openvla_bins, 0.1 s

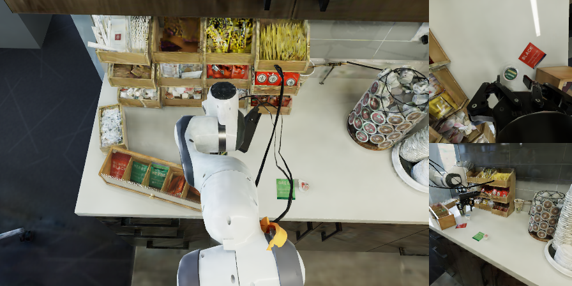R 24 17 1151, 1 45 89, -37 83 -41, 68. Camera 1112, 1 -45 -89

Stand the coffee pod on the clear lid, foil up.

128 131 134 128 128 129 196
